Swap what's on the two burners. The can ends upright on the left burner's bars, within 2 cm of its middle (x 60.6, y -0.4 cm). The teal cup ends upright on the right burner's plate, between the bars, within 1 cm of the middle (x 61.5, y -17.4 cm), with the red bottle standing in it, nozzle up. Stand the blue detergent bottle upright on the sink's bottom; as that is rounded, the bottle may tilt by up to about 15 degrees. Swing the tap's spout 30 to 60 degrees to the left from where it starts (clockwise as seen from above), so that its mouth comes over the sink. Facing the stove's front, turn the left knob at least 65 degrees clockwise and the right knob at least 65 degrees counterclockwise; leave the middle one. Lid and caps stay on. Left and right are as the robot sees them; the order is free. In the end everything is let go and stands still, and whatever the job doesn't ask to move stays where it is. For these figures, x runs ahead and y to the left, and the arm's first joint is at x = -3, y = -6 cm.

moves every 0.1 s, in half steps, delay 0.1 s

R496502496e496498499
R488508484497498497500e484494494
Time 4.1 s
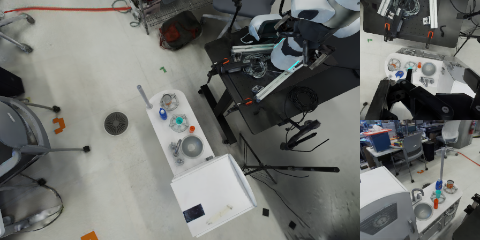C575 R578621332503600508557505418087e665561405

R472516466491496495500e467488483
R452528443486492492500e442482471
R433540419481490488500e418478460
R412554400475490485500e390476445
R395568384472490483500e366480433
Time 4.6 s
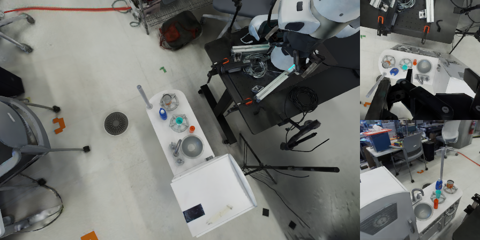C575 R572625325505600502559499419087e659560402

R379588372471490481500e347486421
R364608367470492483500e331500409
R351632366470496483500e320516400
R343656372471498487500e314534392
R337682382474502490500e313556385
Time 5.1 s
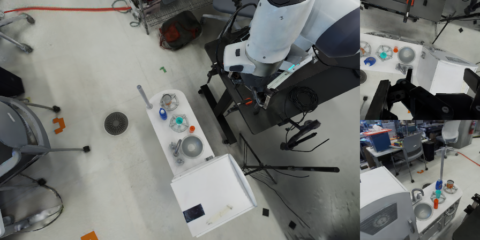C575 R551645305514598484560479423087e634559389

R333708395477506495500e315580382
R378652426484504496500e368566413
R377668444487506499500e372582415
R374688457489508503500e378600414
R366728472492512509500e373624408
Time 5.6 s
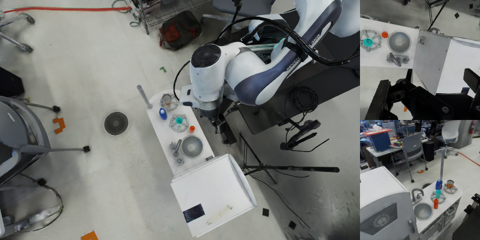C575 R527680291516595473556469423087e606570371

R399680483495508509500e405602426
R404706498499508510500e408620426
R407720515503508514500e415636427
R407748539508508518500e418656427
R429688533506504514500e441624443
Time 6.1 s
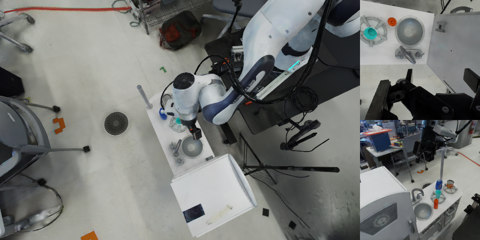C575 R510720293509595472551471419087e589590359

R438696549511504515500e448634447
R443694562512504519500e457640452
R448704580515502522500e464650456
R460710596519500523500e471656460
R469696599521498522500e479654467
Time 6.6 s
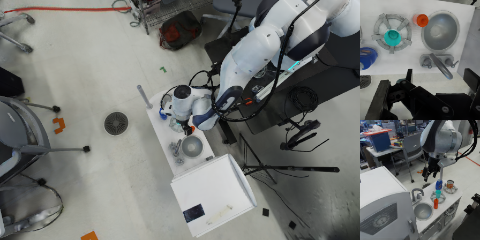C575 R502759307500598480549483415087e579613351

R475668592519498520500e489638474
R479632576516496518500e496616480
R478594556513496515500e501590487
R479558535508496512500e504562490
R479526514505496510500e504536493
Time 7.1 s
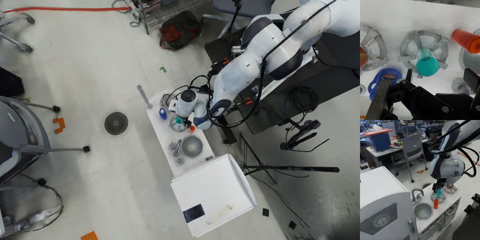C575 R502788325492599492550497413087e576634347

R480508501502496507500
R483498495500498506500
R484496496
R487498499
R490500502
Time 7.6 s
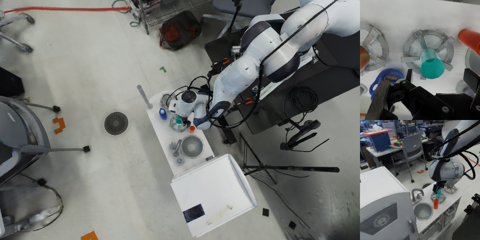C575 R501790326489599493551499414087e576638347

R493502502
R496502502
R497504500
hold
hold
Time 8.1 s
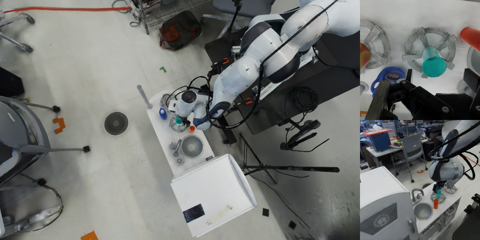C575 R500790326488599493551500414087e577638346

hold
hold
hold
hold
R499516501500500500485
R497534503500500500485
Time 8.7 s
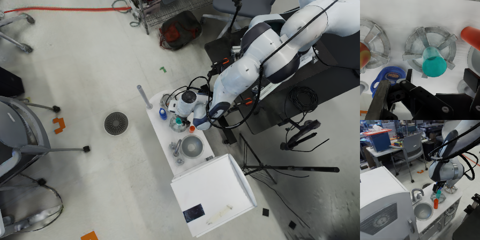C575 R500790326488599493551500414086e577639346

R496552502500500500487
R493564499
R490556499
R489544498
R489526498
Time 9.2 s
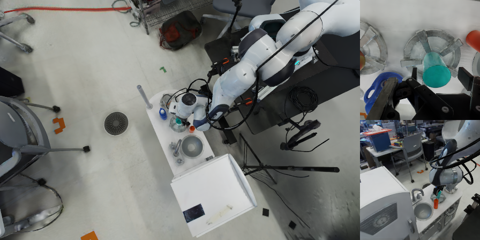C575 R500798326488599494552501415072e577646346

R490514496
R491506498
R494504497
R496502499497504497460
R497502500498504496460
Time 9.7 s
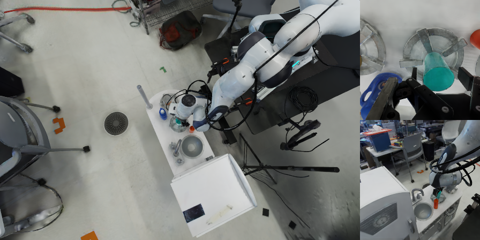C575 R499800326487599494553502415071e577650347

R499502501498504496460
R500502503498506496460
R500504503498504496460
R503504503498502496460
R504504501500500497460
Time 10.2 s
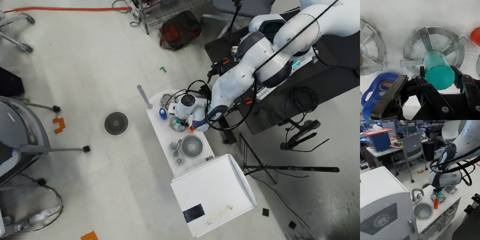C575 R498800326487599493551501414048e577650347

R503504500500500497460
R504504498
R504502498
R504502498
R504502498
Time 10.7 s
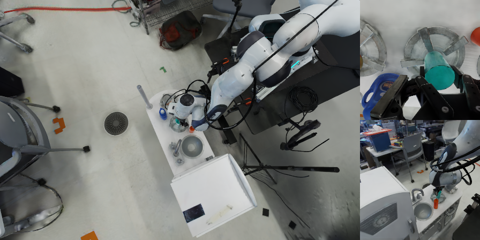C575 R498800326488599493551500414048e577650348

R510484501
R517466502
R517452505
R516436506
R518428530
R521426554
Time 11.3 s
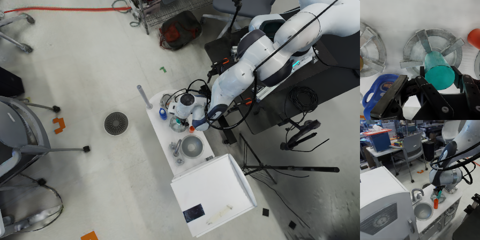C575 R499798326489599493551500414048e576647348

R530442579
R537456596
R538468603
R531470575
R528482564
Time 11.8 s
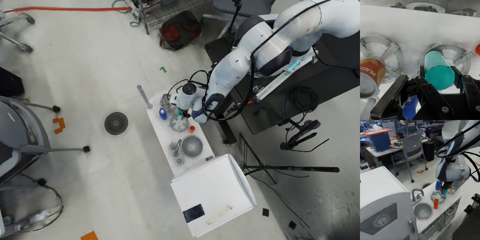C575 R503795340490599493551499414048e571639354

R525492553
R522498550
R517496540
R507504531502498507490
R499510518502498507490
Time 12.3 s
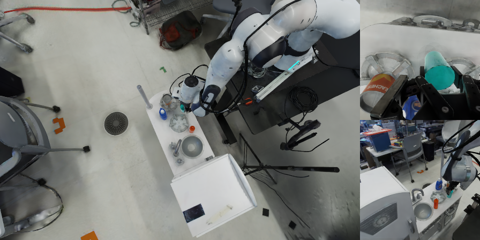C575 R506797349491599492551498414048e568638361

R498514511503498506490
R495516509503498506490
R490516507502498507490
R488514508502498507490
R486510506503498508490
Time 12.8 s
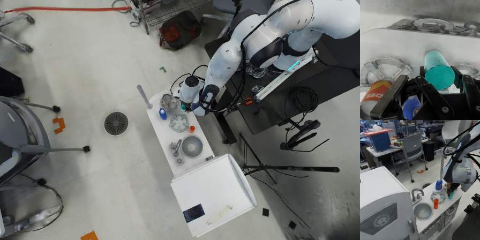C575 R507801350491599492551497414048e567641363

R486506506503498508490
R488506508503500508490
R488502508502500507490
R488500508502500507490
R488498508502500507490
